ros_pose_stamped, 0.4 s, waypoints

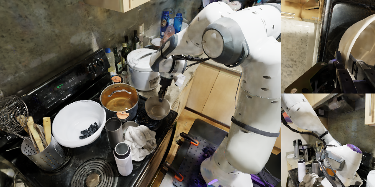R 417 -222 73, -3 24 -97, -15 96 25, 9. Camera 158 415 806, 38 -59 -71, -84 -55 0
pose: {position: {x: 0.4169, y: -0.2215, z: 0.0731}, orientation: {x: 0.076, y: -0.989, z: -0.124, w: 0.005}}
gripper: {position: 0.0092}

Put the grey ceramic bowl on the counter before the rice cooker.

pose: {position: {x: 0.4067, y: -0.2179, z: 0.0981}, orientation: {x: 0.073, y: -0.988, z: -0.133, w: 0.010}}
gripper: {position: 0.0000}
